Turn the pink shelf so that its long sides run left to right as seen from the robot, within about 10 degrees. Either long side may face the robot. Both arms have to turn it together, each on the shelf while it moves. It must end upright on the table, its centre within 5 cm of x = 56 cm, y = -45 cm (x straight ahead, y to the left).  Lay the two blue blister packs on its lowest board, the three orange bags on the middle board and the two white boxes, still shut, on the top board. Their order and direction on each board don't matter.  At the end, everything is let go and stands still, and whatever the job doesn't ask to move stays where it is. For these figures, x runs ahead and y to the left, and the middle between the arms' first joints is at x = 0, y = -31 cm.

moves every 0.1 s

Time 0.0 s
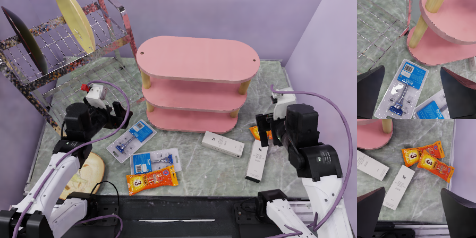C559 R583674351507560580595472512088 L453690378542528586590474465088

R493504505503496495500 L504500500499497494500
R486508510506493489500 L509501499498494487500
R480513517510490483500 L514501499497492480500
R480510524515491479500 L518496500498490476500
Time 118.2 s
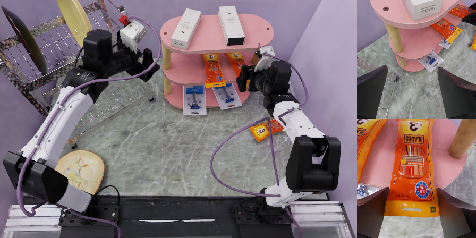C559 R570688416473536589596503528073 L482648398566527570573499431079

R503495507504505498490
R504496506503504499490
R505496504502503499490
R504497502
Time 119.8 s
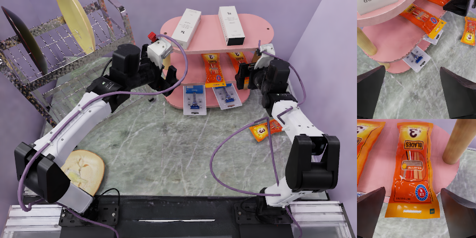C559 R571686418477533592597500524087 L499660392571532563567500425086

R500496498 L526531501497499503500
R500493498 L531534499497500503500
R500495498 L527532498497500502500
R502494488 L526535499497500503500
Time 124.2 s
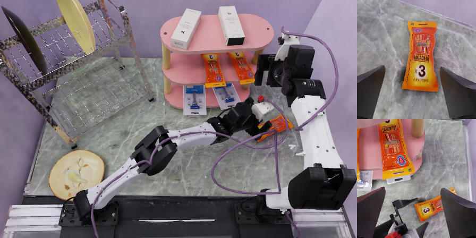C559 R583667401498553585600500503087 L590718383586528543544500410086

L508510495499503501500
L506510496499503501500
L503509495499503501500
L503508496
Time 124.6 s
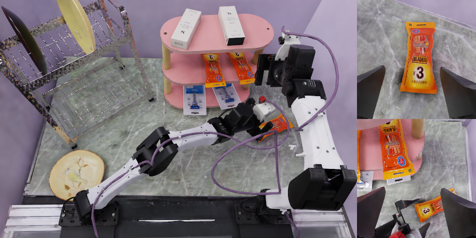C559 R583667401498552585600500503087 L591719383586528542543500410086

L503508497
L502508497
L502507497
L501505498
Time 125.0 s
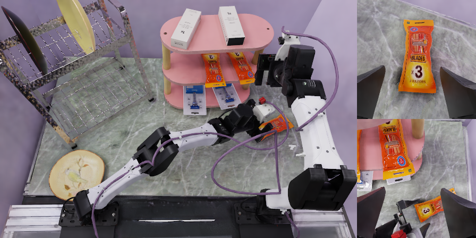C559 R583667401498552585600500503087 L591721382587529540542500409086

L501501499
hold
L501498500
hold
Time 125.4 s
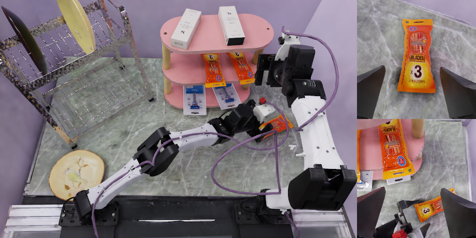C559 R583667401498552585600500503087 L591721382587529540542499409086

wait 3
L502514498
L504529496
L504531496
L503534497
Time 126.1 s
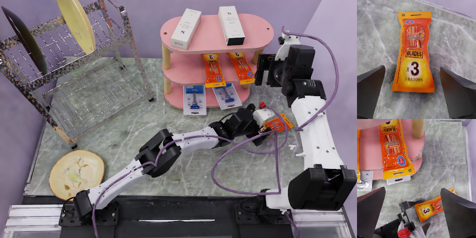C559 R583667401498552585600500503087 L592728380587531538541499409086

L502530500
L501520503501498498500
L500517504502498498500
L499513504501498498500
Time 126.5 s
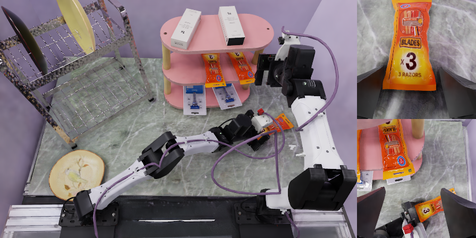C559 R583667401498552585600500503087 L593737380587532538540499408086

L500509504502498497500
L500505504502498497500
L499506503
L498505503501498499460
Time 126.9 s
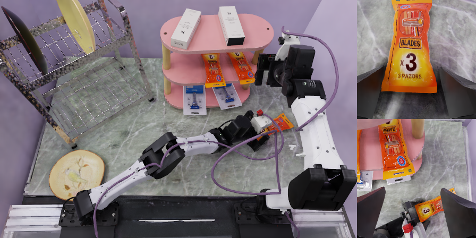C559 R583667401498552585600500503087 L593737380588529538540499408081

L497505503500498500460
L497505502500498500460
L497505503500498500460
L497504502500498500460
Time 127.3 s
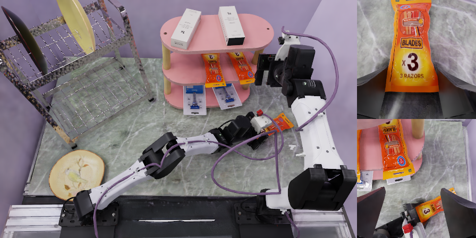C559 R583667401498552585600500503087 L593737380588529539540500409072

L497504502500498500460
L497490502
L497476501
L497456501
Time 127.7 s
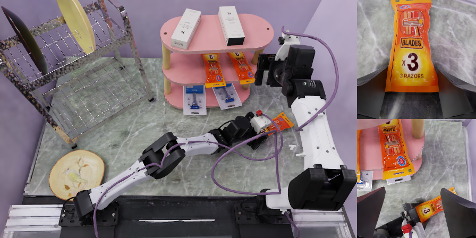C559 R583667401498552585600500503087 L593737380588528539541500409072

L497437501
L498438501
L500440501
L503444502502500496490
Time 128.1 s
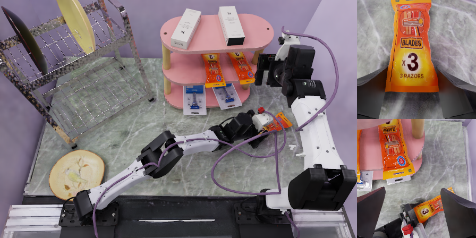C559 R583667401498552585600500503087 L592734380585534539542500409072

L503450502502500495490
L504450502502500495490
L505449503503500494490
L506449503503500494490
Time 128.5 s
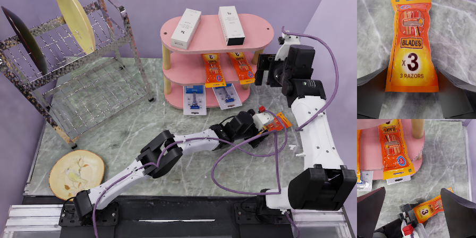C559 R583667401498552585600500503087 L591731380585535539542500409072

L505455503503501493490
L504469502502500495490
L501491500
L500509500
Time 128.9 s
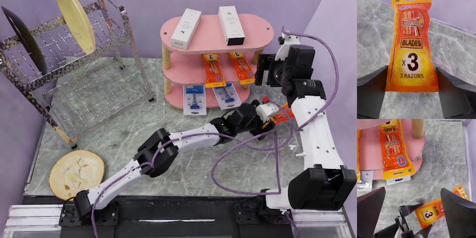C559 R583667401498552585600500503087 L593716381587527540542500409072

L499520499498501503490
L499520499498501503490
L499520499498501503490
L499519499498500503490
L498519500
L498518500
L499517500
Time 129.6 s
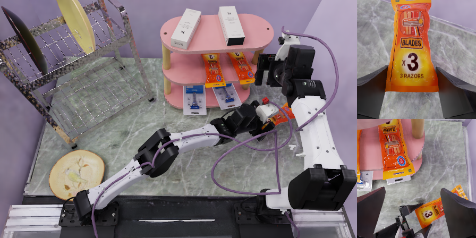C559 R583667401498552585600500503087 L593719381587528540542500409072

L499512500
L499505500
L500497501
L501493501
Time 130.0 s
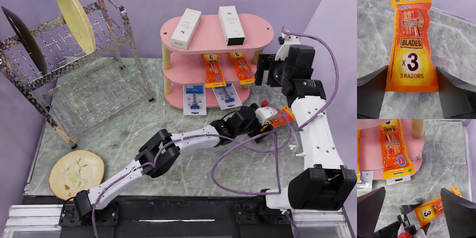C559 R583667401498552585600500503087 L593723380586531540542500409072

L501493501
L501493501
L501493501
L501493501
L501493501
L501493501
L501493501
L501494501
L500495500
L500496500
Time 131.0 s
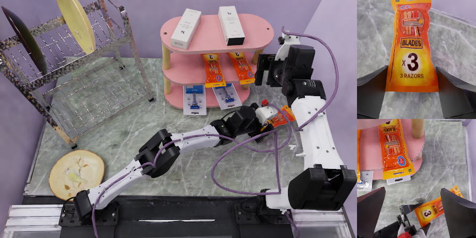C559 R583667401498552585600500503087 L593722381586531540542500409072

L500496500
L500496500
L489491499501495499490
L477486497501490498490
L466481490501485498490
L464466485503481495490
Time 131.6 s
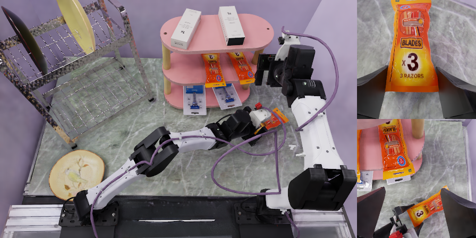C559 R583667401498552585600500503087 L584726379582535546549500413072

L473457484506482492490
L475456480506483491490
L473463478506483492490
L465474478504481495490
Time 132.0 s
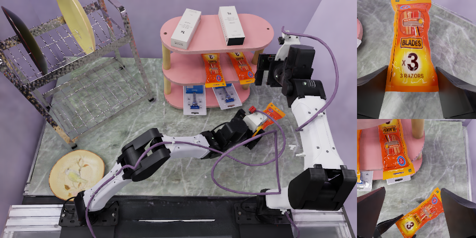C559 R583667401498552585600500503087 L577714372576528558561501420072

L470481484503484496490
L470479485503484496490
L467477485504484496490
L460477482504482497490
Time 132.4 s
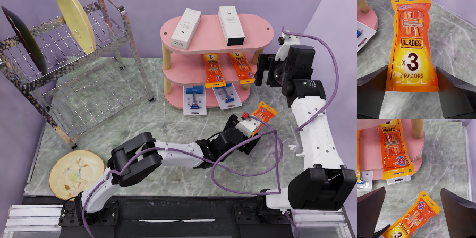C559 R583667401498552585600500503087 L570710367570524567569501428072

L468479484503485497490
L460471482504483496490
L450467482505479496490
L435465486504475498490
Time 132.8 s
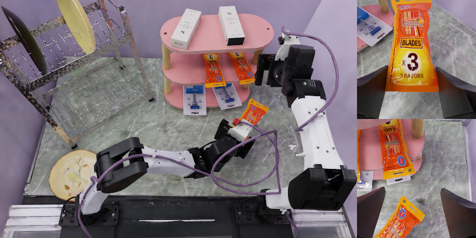C559 R583667401498552585600500503087 L559700360560518578579501439072

L431457490505473498490
L428456506504471499490
L424466519502470502490
L432485529499472507490
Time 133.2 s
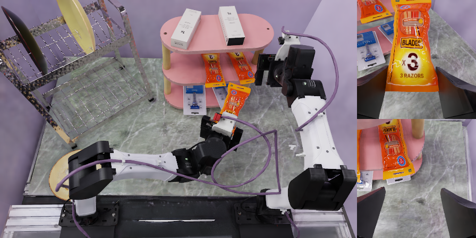C559 R583667401498552585600500503087 L542679359542508591591494459072

L441501532496476510490
L448512536494478512490
L462514527495484512490
L468507527495486509490
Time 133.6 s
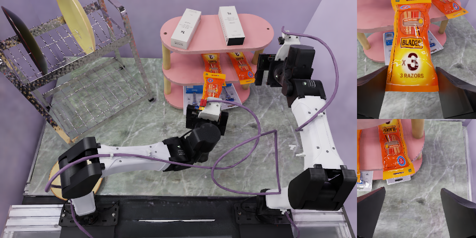C559 R583667401498552585600500503087 L530678369524512596597496476072

L470503530494486507490
L468502537493484507490
L472506531494486507490
L475516531493487509490
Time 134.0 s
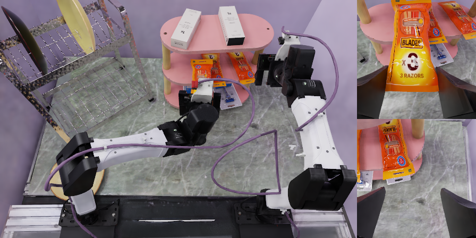C559 R583667401498552585600500503087 L522671380511514598599493490072

L478527532491488511490
L482530532490489511490
L481530536489488510490
L479531538489488509490
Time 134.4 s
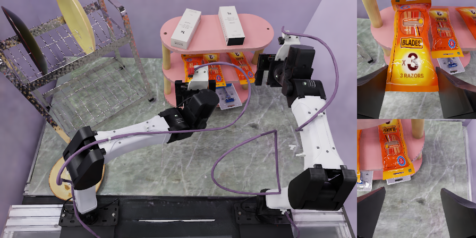C559 R583667401498552585600500503087 L518672391501519598600494501072

L483531538489490509490
L486533538489492509490
L491532525490495509490
L494533522491498509490
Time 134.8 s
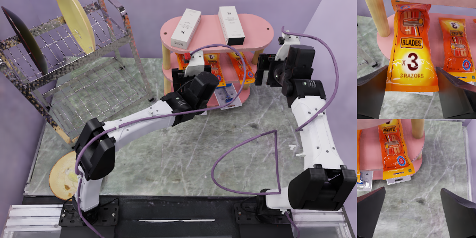C559 R583667401498552585600500503087 L514674403491523597599494510072

L495532518492500509490
L496529521494501508490
L497529520494501508490
L496527517495501508490
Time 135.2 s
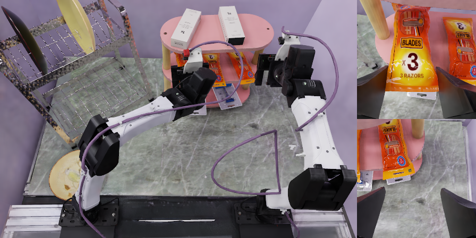C559 R583667401498552585600500503087 L513677408491526596599496510072

L498524514496501507490
L500523511496501506490
L501523510497501506490
L500524510496500506490
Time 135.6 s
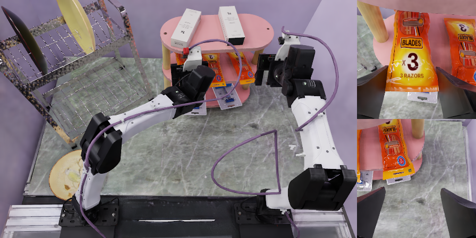C559 R583667401498552585600500503087 L513679411492526596599496510072

L499524508496500506490
L499524507496500506490
L499524506497500506490
L499523505497500506490
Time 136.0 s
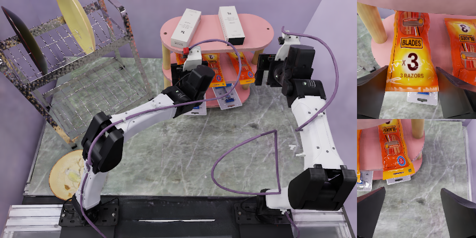C559 R583667401498552585600500503087 L513679412492526596599495510072

L499523505496500506490
L498525503496500507490
L497525503495500507490
L497524503496500507490
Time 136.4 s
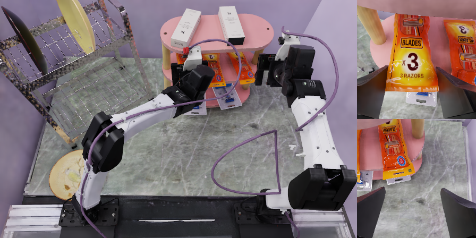C559 R583667401498552585600500503087 L513680413492525596599495510072

L497524502495500507490
L497523502496500507490
L498518500496500506490
L498510499498500504490
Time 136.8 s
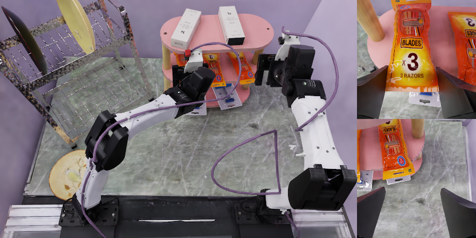C559 R583667401498552585600500503087 L513685414491528596600500510072

L498504498
L498501498
L498501498
L498501498
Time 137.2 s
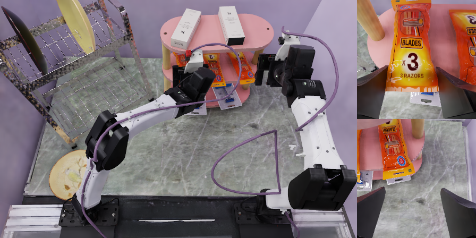C559 R583667401498552585600500503087 L513685414491528596600501509072

L498501498
L499500498
L499498499
L500496499
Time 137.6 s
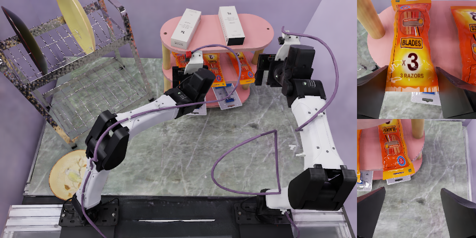C559 R583667401498552585600500503087 L512687413490529595600502509072

L500496499
L500496499
L499496500
L499496500500500499516
L499496500500500499516
L500495500500500499515
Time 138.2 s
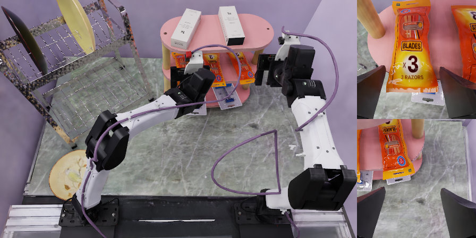C559 R583667401498552585600500503087 L512687413490529595600503509086

L500494500
L500489500
L501484500
L503478487
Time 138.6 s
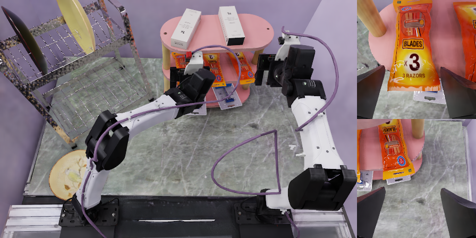C559 R583667401498552585600500503087 L512687413490530595599505509086

L505471474502500497500
L503473474502499497500
L504476465503499497500
L503486459502499498500
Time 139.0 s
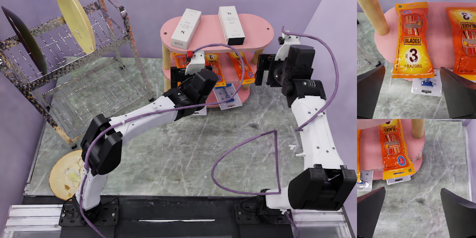C559 R583667401498552585600500503087 L513680406491529595600502509086

L501497456
L501501465
L500500470
L498500475501497500500
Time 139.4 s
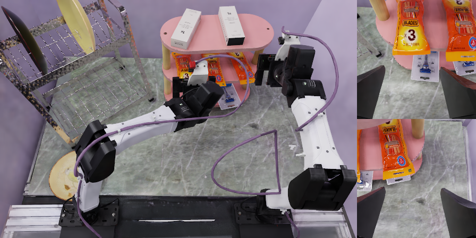C559 R583667401498552585600500503087 L515680395492529595600502508086

L496500477500497500500
L498498478
L498498481
L496499484
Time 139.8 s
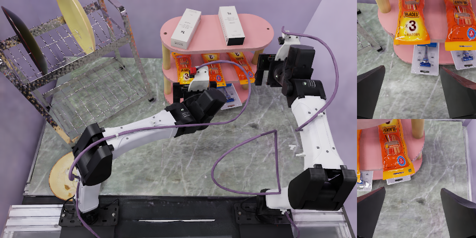C559 R583667401498552585600500503087 L515679389492529595600501508086

L496500486
L496500487
L497500487
L498499487
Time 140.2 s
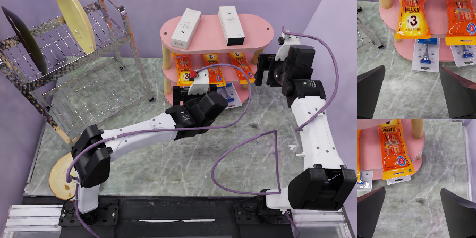C559 R583667401498552585600500503087 L515680386491529595600501508086

L497499490
L497499493
L496499495
L496499496
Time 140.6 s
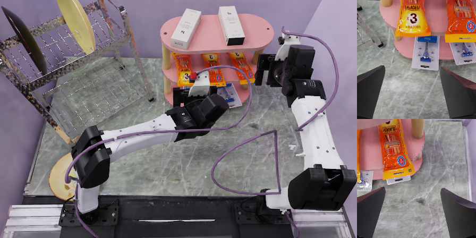C559 R583667401498552585600500503087 L516680385491529595600501509086

L496499496
L497499496
L498499497
L499499498
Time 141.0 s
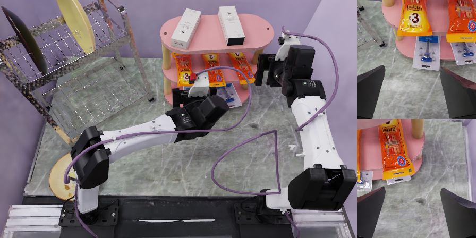C559 R583667401498552585600500503087 L515679384490529595600502510086

hold
hold
hold
hold
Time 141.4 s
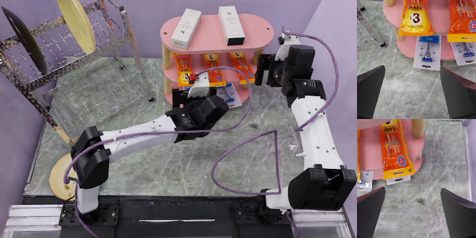C559 R583667401498552585600500503087 L515679384490528595599502510086

hold
hold
hold
hold
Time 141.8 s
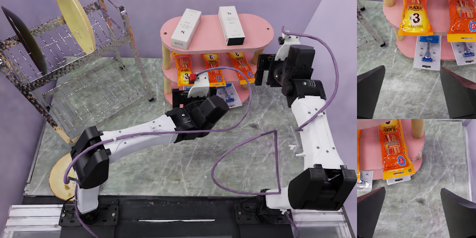C559 R583667401498552585600500503087 L515679384490528595599502510086

hold
hold
hold
hold
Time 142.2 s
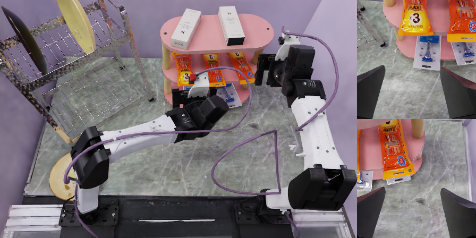C559 R583667401498552585600500503087 L515679384490528595599502510086

hold
hold
hold
hold
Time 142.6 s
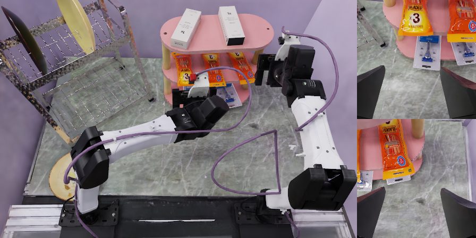C559 R583667401498552585600500503087 L515679384490528595599502510086

done
